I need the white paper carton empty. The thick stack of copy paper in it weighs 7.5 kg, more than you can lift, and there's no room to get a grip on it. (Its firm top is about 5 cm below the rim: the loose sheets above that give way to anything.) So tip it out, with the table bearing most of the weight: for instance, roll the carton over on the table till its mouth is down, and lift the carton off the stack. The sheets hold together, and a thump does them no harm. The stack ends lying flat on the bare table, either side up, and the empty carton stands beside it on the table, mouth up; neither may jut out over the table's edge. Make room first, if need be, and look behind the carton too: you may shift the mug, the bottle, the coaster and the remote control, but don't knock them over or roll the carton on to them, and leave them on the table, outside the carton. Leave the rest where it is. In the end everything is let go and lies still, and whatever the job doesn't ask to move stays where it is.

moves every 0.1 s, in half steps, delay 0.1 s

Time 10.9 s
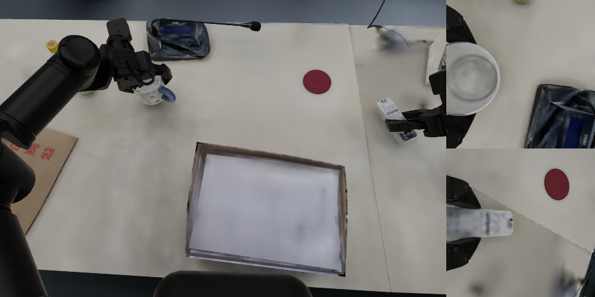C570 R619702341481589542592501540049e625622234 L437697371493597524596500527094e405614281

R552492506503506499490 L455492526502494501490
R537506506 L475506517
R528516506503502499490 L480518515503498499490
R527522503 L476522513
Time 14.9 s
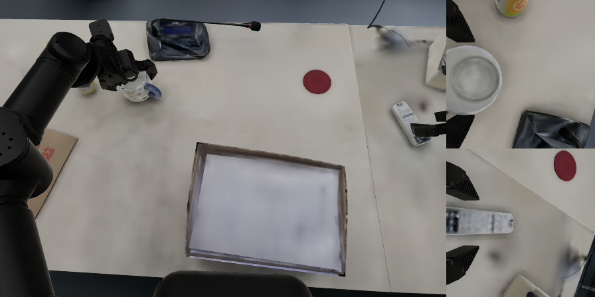C570 R636699338484588544591496541075e628616230 L423703377491597524595500532108e411616283

R491426500505466480500 L511426485
R491426500505466480500 L518422480503504499500
R481432498506466481500 L519420473504508500500
R478436495506466481500 L521418468505510498500
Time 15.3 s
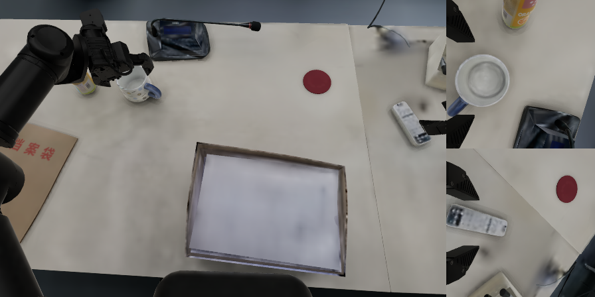C570 R634685337485589543577484561075e629610226 L424689372491596525595501532108e401611279

R471444487503466479500 L525420465503510497500e456488471
R465446486503466479500 L527424464503510499500e464492473
R453450483504466482500 L539434458503512497500
R450452480504466482500 L540440455505512498500
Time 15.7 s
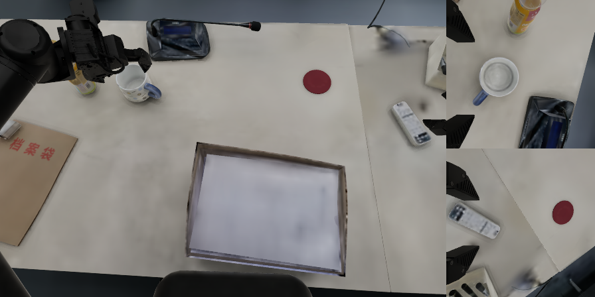C570 R627674335488590541557472577075e630602222 L428673365493596527597500525108e392607273

R450458480502468481500 L543448454504510500500
R452462480503470484500 L546456453503508499500
R463472485502478490500 L538470465503508499500
R467472485501478487500 L535472466503508499500
